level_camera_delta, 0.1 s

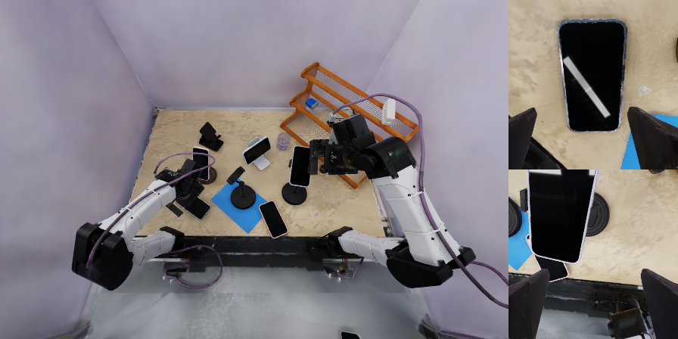R 228 564 318, -9 84 54, 100 7 6, 89. L -264 784 282, -33 92 22, 58 2 82, 88. Camera 855, 0 88 48, 100 -1 0

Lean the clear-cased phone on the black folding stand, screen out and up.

R500500500500500500501 L500500501500500500501
